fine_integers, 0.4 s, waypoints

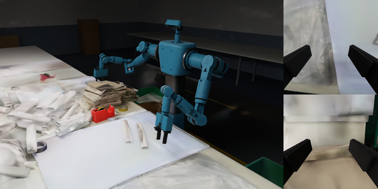R 282 -868 178, -1 -32 -95, -100 1 0, 72. L 494 444 176, 25 14 -96, -20 -96 -19, 72. Camera 1339 1476 951, -53 -78 -34, -83 56 0
28235,-86780,17785,20374,-20548,3264,7179,49395,44425,17620,-29393,3273,-3458,7200

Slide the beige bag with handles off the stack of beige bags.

27918,-84350,17811,20367,-20572,3219,7200,50915,45403,15875,-27953,5032,-5184,7200
